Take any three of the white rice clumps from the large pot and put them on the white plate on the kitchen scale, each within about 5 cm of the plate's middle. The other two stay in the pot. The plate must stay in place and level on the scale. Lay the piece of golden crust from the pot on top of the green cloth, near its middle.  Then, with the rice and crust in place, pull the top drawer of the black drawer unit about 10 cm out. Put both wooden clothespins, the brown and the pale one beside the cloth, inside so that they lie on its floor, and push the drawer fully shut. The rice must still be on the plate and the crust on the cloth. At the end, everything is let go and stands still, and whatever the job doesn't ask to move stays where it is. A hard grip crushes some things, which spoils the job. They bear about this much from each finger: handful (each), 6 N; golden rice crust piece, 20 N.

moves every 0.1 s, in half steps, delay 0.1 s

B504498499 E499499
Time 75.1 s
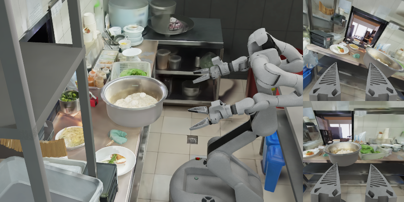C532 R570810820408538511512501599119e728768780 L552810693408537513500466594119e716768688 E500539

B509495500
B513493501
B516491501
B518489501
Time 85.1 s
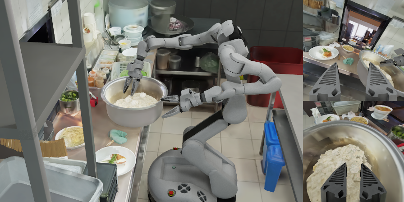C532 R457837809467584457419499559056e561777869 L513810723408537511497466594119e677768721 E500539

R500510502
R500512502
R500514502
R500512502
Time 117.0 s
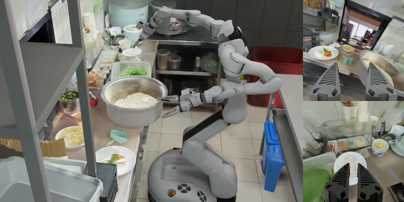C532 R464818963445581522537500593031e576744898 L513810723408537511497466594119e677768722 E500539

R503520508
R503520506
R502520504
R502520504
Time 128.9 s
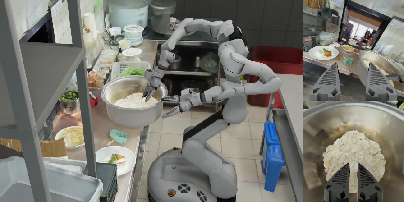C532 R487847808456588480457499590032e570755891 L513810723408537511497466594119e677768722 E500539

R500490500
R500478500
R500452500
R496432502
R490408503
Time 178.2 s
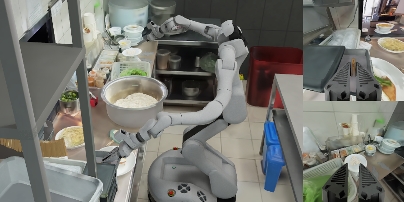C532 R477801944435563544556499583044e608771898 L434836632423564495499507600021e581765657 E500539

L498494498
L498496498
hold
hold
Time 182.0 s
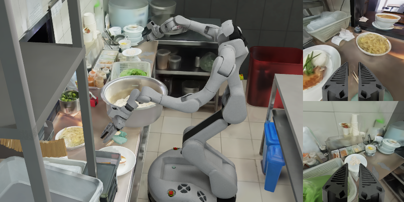C532 R477801944435563544556499583044e608771899 L425853701439575473460500592039e558795707 E500539

L508518519503502496500
L508518513
L507516507502500496500
L507514505
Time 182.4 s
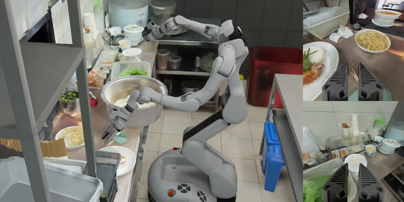C532 R477801944435563544556499583044e608771899 L427857703441577475460499592039e558796709 E500539

L507510505
L504508503
L506512501
L508514499
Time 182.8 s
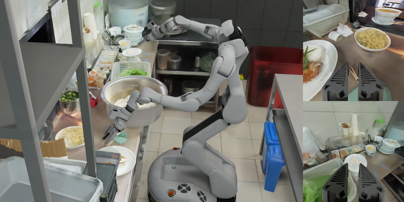C532 R477801944435563544556499583044e608771899 L427858704441577476460499592039e558796710 E500539

L508514501
L504508502e499502510
L502504502e497500510
L503504506
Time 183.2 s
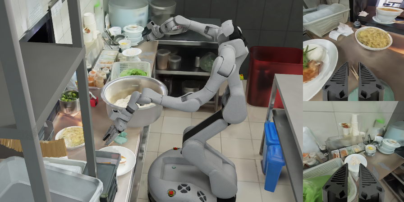C532 R477801944435563544556499583044e608771899 L428860704441577475460499592039e559796710 E500539

L502502502
hold
hold
hold
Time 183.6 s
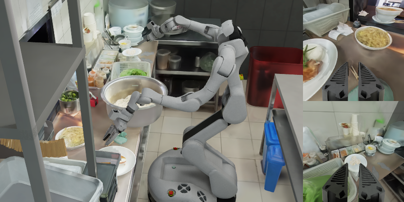C532 R477801944435563544556499583044e608771899 L428860704442577475460499592039e559797711 E500539

hold
L504504503
L507506505
L509510505
L506508503
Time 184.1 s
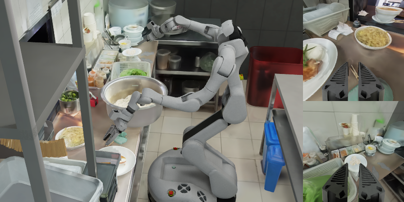C532 R477801944435563544556499583044e608771899 L429860705442577475460499592039e559797711 E500539

L507506505
L507506505
L507508505
L504506503
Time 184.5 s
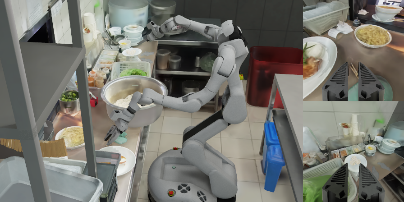C532 R477801944435563544556499583044e608771899 L430862706442578476460499592039e561798711 E500539

L507506505
L507506505
L507508505
L504506503
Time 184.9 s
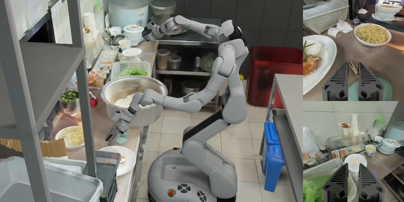C532 R477801944435563544556499583044e608771899 L431863707442578476461499592039e562799712 E500539

L504508503
L504508502e504504514
L504508502e502504514
L503508506
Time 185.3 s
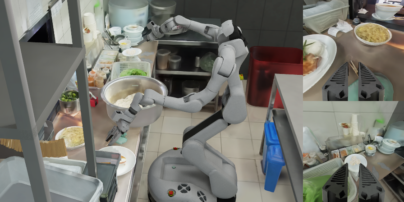C532 R477801944435563544556499583044e608771899 L432864707441577475460499592039e563799713 E500539

L502508500
L502508498
L502508498
L502508498
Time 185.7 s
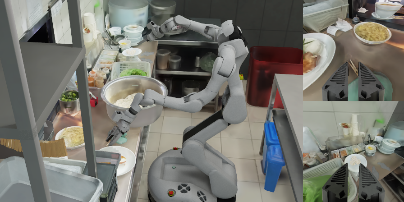C532 R477801944435563544556499583044e608771899 L432865708442578476460499592039e563800713 E500539

L500508498
L500508498
L500506498
L500506498
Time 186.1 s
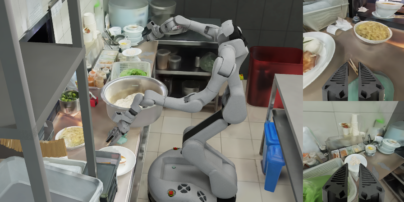C532 R477801944435563544556499583044e608771899 L432866708442578476460499592039e563800713 E500539

L500508498
L500500500
hold
hold
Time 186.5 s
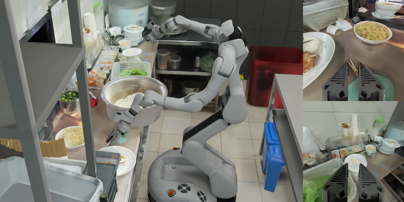C532 R477801944435563544556499583044e608771898 L432866708441577476460499592039e563800713 E500539

hold
L500500498500500500478
L500500498500500500478
L500500500500500500481
L500500500500500500493
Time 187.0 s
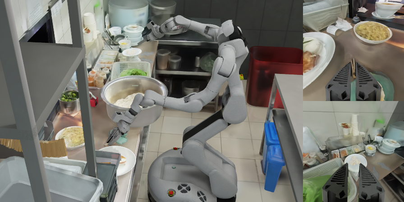C532 R477801944435563544556499583044e608771898 L432866708441577476460499592013e563800713 E500539

hold
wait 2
L498496500
L498490500
L494474499
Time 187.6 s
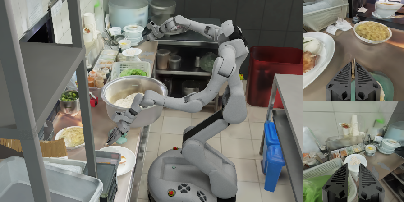C532 R477801944435563544556499583044e608771898 L432866708442577476461499592011e563800713 E500539

L488460499
L482448502
L482442504
L486460504
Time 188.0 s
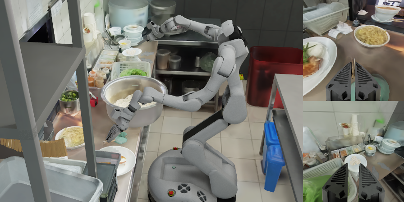C532 R477801944435563544556499583044e608771898 L431858707442578475460500592011e561798714 E500539

L493484505
L496496502
L496498502
L498498502
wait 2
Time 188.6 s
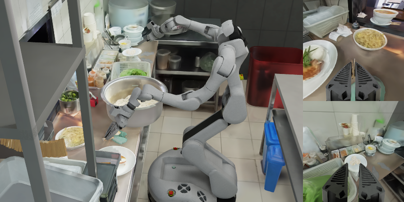C532 R477801944435563544556499583044e608771898 L429855707442577476460499592011e559797715 E500539

hold
L497496494502502502500
L494492487
L492488467504504503500
L489482457507508507500
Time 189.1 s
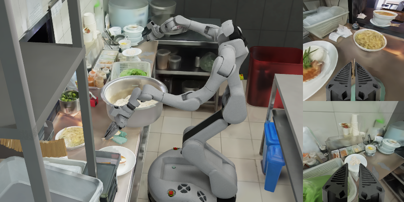C532 R477801944435563544556499583044e608771898 L428853705440577479462496593011e560797711 E500539

L487476439507510509500
L488478433509510507500
L487474425507510507500
L485474427507510509500
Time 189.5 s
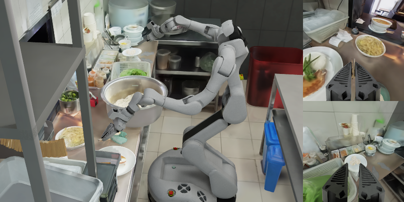C532 R477801944435563544556499583044e608771898 L425848696434574488469487594011e561795700 E500539

L491476427507510507500e518468413
L495474426509510507500e522462413
L505468421505508507500
L513466426505506507500
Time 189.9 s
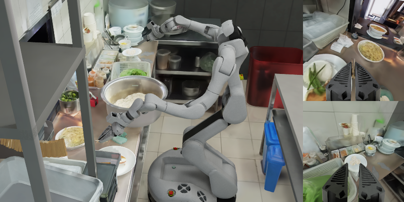C532 R477801944435563544556499583044e608771898 L423842684429571499478479595011e564789685 E500539

L520466435507508507500
L525466437507508507500e542462433
L526468434507508507500e543456435
L528468428505508505500
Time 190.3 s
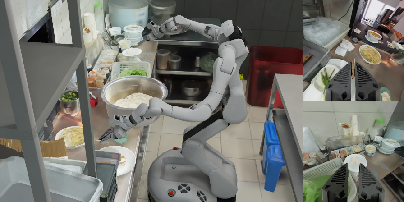C532 R477801944435563544556499583044e608771898 L426834673425566509485471595011e571783673 E500539

L528466432505508505500
L527464436505508507500
L525466437507508507500
L525468437507508505500
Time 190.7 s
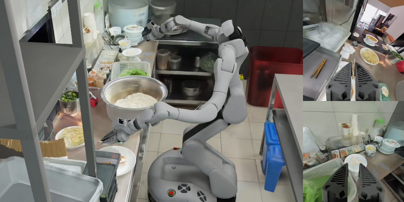C532 R477801944435563544556499583044e608771898 L431826661423561517493465594011e577774663 E500539

L522470433505506505500
L520474431505504505500
L512492430502504504500
L504506431e482450488
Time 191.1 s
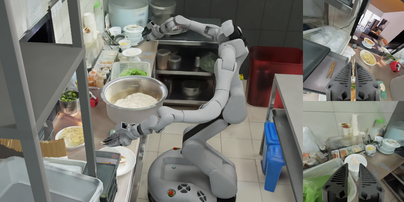C532 R477801944435563544556499583044e608771898 L435821648422557525500460592011e579764658 E500539

L491518443
L484524454
L487514475
L489512489
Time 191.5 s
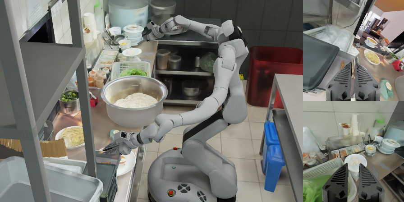C532 R477801944435563544556499583044e608771898 L434826640422557525500460592011e575759657 E500539

L490524497
L492528499
L492518501
L494514501
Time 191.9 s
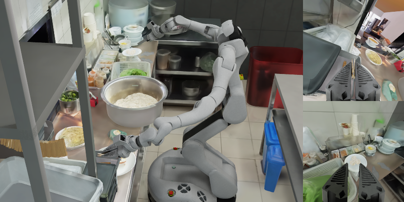C532 R477801944435563544556499583044e608771898 L432829639421557524500460592011e572759658 E500539

L494516503
L494514503
L496512502
L496512502
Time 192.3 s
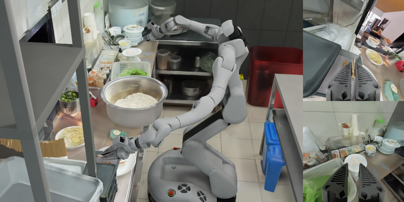C532 R477801944435563544556499583044e608771898 L431832639421556524500460592011e570759659 E500539

L498510500
L498508500
L498510502
L498508502500502502511
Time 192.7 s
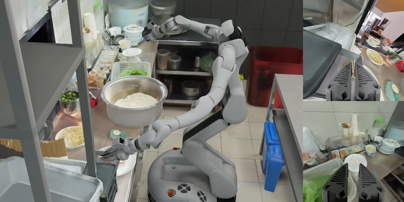C532 R477801944435563544556499583044e608771898 L431834639421556524500460592011e569760660 E500539

L498506500500502500511
L498502500500500500507
Le504504500
hold
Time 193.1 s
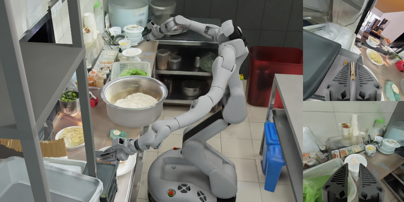C532 R477801944435563544556499583044e608771898 L430834639421556525500460592020e568759660 E500539

L504510500
L504506500
hold
hold
